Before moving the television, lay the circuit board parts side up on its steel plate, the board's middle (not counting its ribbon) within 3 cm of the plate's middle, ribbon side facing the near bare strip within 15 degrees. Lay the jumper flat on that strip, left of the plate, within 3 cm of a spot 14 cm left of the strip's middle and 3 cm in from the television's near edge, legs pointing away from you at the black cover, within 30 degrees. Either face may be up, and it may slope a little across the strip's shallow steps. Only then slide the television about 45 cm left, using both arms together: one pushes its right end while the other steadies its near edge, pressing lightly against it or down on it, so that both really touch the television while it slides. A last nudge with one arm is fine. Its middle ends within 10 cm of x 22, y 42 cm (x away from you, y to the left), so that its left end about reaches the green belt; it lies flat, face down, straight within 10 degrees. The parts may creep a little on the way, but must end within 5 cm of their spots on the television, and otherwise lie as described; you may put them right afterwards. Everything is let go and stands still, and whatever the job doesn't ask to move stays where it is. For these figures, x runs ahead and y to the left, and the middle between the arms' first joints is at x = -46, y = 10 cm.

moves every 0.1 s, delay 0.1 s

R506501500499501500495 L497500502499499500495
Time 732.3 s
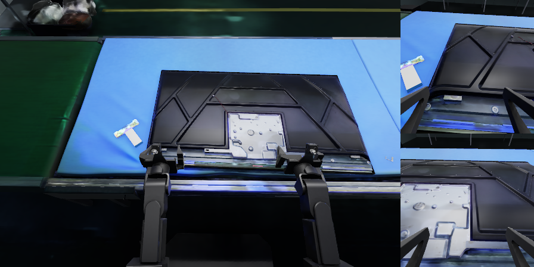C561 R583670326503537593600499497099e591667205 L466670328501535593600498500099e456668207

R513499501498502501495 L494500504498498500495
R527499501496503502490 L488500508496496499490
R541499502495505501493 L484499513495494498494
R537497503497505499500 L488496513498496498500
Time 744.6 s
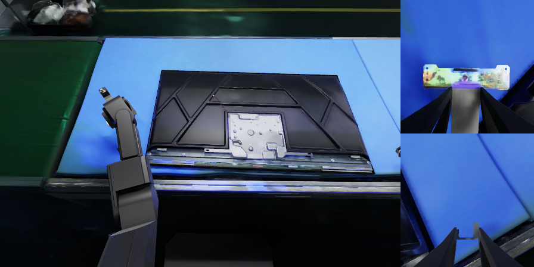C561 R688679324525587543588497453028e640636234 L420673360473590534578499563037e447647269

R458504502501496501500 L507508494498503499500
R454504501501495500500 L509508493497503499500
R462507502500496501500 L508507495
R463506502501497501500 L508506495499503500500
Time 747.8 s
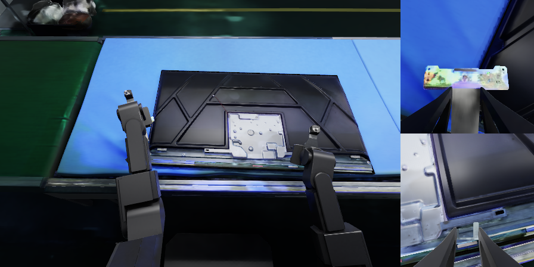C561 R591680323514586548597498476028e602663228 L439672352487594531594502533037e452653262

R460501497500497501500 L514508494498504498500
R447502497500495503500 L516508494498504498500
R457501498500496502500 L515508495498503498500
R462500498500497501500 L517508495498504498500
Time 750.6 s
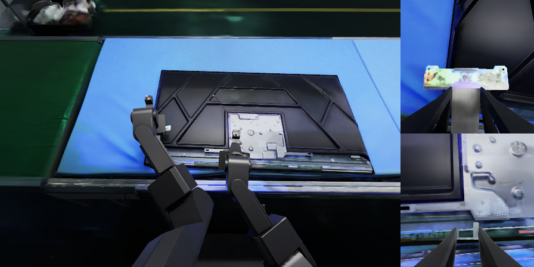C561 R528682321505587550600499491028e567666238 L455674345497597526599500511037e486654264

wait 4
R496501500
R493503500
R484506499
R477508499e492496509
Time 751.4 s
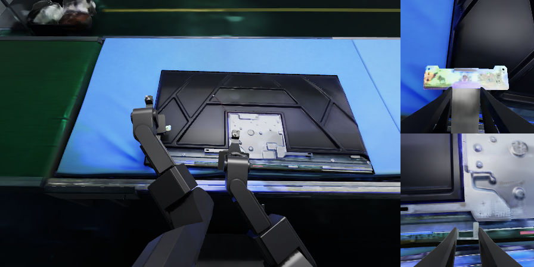C561 R528684321507586550599498490028e567666238 L455674345497597526599500511037e486654264

R473510498e492496511
R475510499
R485511498
R485510496498500503500
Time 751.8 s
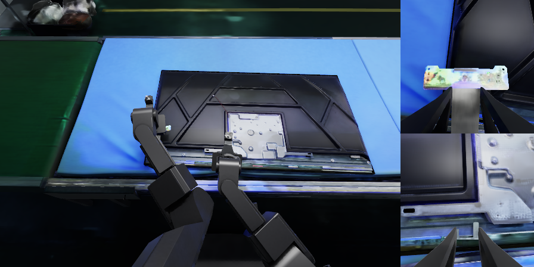C561 R523688322508586551599497490028e566665241 L455674345497597526599500511037e486654264

R488506496498500503500e502497508
R490504496498500502500e506497511
R496499501501498499514
R503501501500500499512
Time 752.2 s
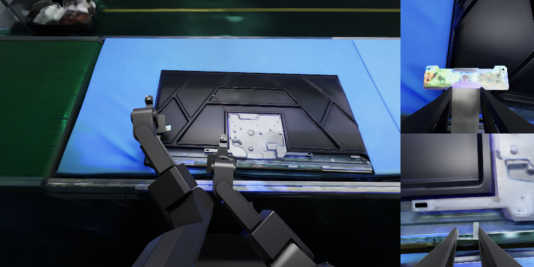C561 R519690321505586550600500490030e565664244 L455674345497597526599500511037e486654264

R501502498499500500508
hold
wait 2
R500499499
R500497499
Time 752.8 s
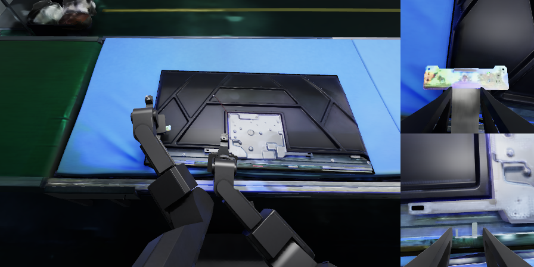C561 R519690322505587550600499490039e566664244 L455674345497597526599500511037e486654264

R501491499
R502486500e510496512
R504478503e514494516
R506472506503498500500
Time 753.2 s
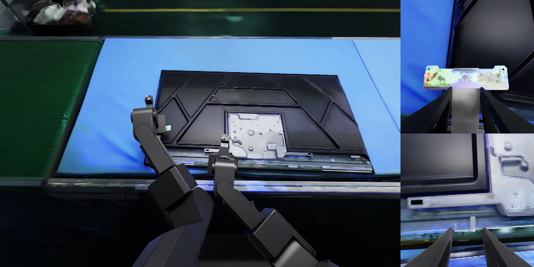C561 R520688320506588547599499489039e567663246 L455674345497597526599500511037e486654264

R505476504
R502482503
R501489502
R501492503
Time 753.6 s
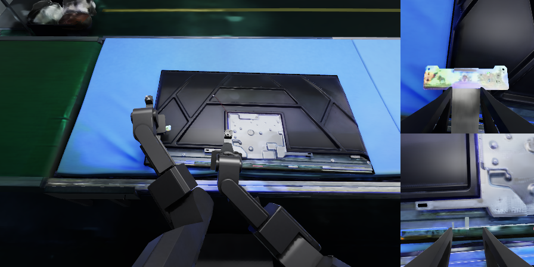C561 R522682321505587548600499490039e571662249 L455674345497597526599500511037e486654264

R500495502
R501496502
R500495502
R500495502
R500496502
R500498501
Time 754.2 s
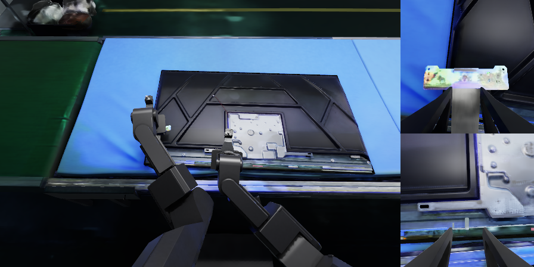C561 R522681321505587549600500490039e571662249 L455674345497597526599500511037e486654264

hold
hold
R506500501
R511500502
R525501503
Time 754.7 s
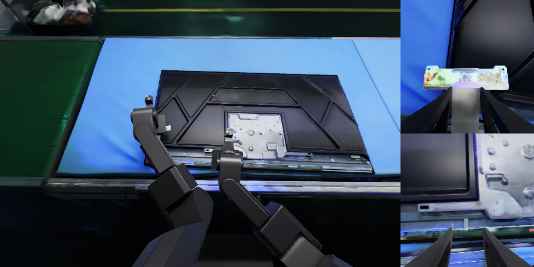C561 R523680321505587550600499491039e572662249 L455674345497597526599500511037e486654264

R534502503
R528501503
R528501502500502501496
R528501502
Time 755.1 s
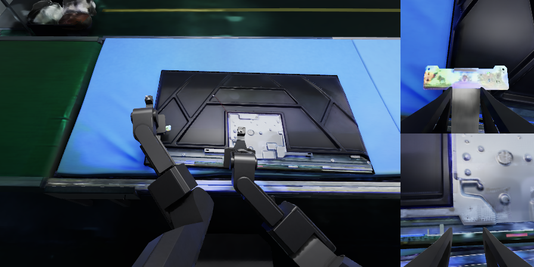C561 R533680323506586550600498492039e582662249 L455674345497597526599500511037e486654264

R542502503501502501500
R532505500
R527505497
R527503498499500503500
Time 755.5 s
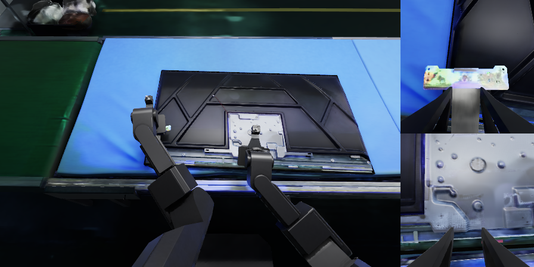C561 R545680324505586551600499491036e591661247 L455674345497597526599500511037e486654264

R542503501
R535504500500503500500
R530504499500502501495
R529504499500500502495
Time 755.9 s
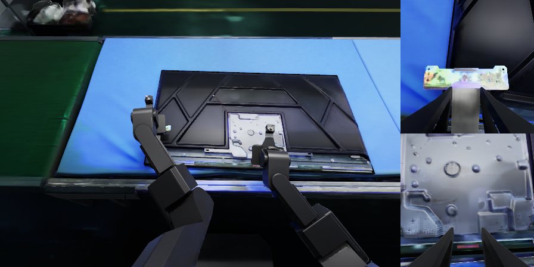C561 R556680325504585552600501492035e601659244 L455674345497597526599500511037e486654264

R543504500501502501500
R534504499
R530503498
R530503499
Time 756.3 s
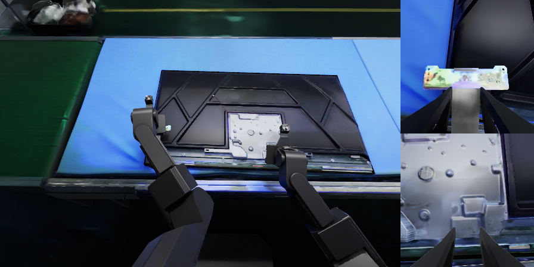C561 R568680326503584553600502492031e609657240 L455674345497597526599500511037e486654264

R543503501500502501500
R535504499
R532505498
R532506499500501502500
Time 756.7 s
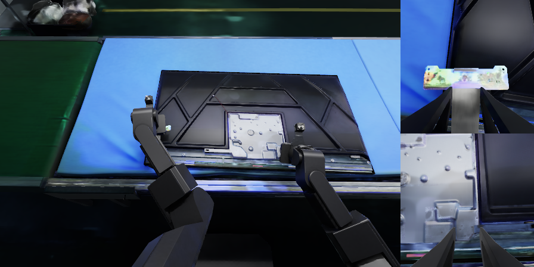C561 R580679327502584554600503492031e617654236 L455674345497597526599500511037e486654264

R544506500
R535506498499503500500e520490490
R533507499499503500495e518490491
R535507499499501501495
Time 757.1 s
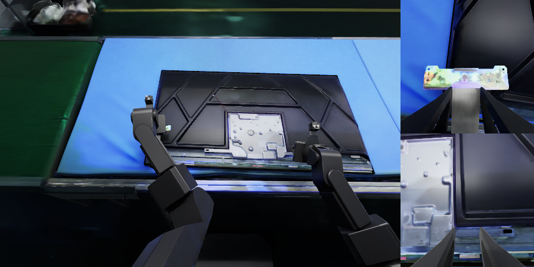C561 R592678328500583556600505493030e625650233 L455674345497597526599500511037e486654264

R545508499499502500495
R538509498498504499500
R535510498498503500500
R534508499499501502500
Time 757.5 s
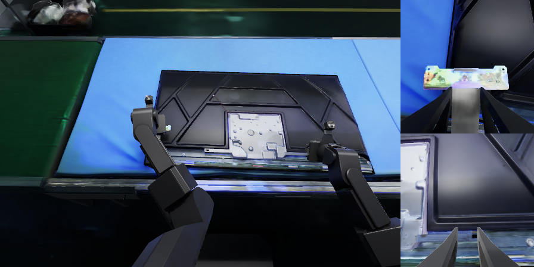C561 R604678329500582558600505493025e632646230 L455674345497597526599500511037e486654264

R548508498499504500500
R539508498499504500500
R534509497498503501495
R535509498498502502495
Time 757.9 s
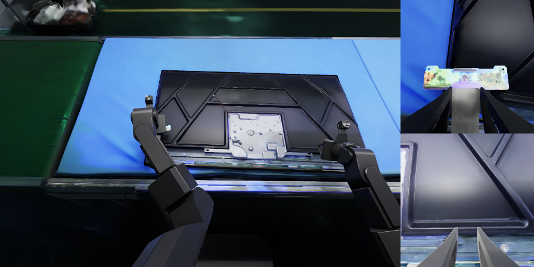C561 R616678330499581559600506493024e637642227 L455674345497597526599500511037e486654264

R547508499499503501500
R539508498499504500500
R537508497498504500500
R536507499499502502500
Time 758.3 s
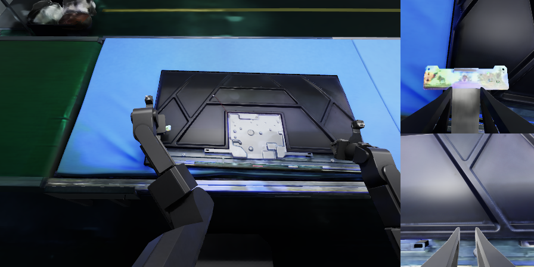C561 R628679331499581559600506494020e641637226 L455674345497597526599500511037e486654264

R547506500499503501500
R540506498499504500500
R537503501500504501495e504495500
R536502503501502502495e504495502
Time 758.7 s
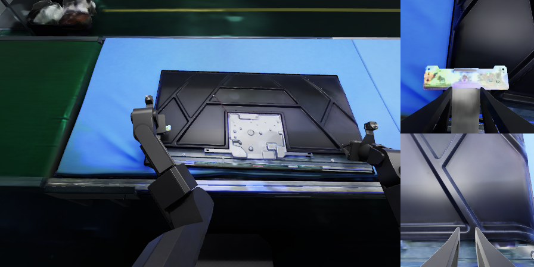C561 R640681331498581559600507494019e645633225 L455674345497597526599500511037e486654264

R546502503501504502500
R539502500500504501500
R539504500499505501500
R537504502500503502500
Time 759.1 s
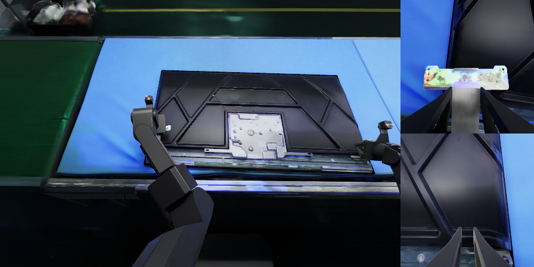C561 R653681332497580560600507494015e647630226 L455674345497597526599500511037e486654264

R545505502500504502500
R534505498500504501500
R531512497499504502500
R529516498
